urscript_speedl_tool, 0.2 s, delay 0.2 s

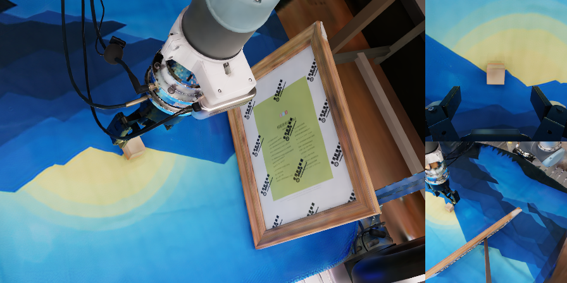R 168 676 334, 0 100 0, -85 0 -53, 84. Camera 758, 36 83 42, 92 -40 0

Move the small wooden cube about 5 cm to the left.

speedl(in_tool([0.001, 0.005, 0.102, 0.00, 0.00, 0.00]), a=5)
rq_move(2)
